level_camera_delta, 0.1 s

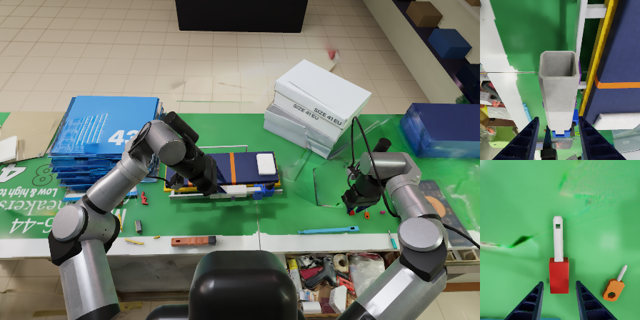R 445 903 444, 0 100 3, 99 0 13, 34. L -21 757 448, 47 88 6, -9 -2 100, 40. Camera 922, 3 81 59, 100 -4 0

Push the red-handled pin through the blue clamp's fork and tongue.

R500505500500500500496 L500500500500500500499
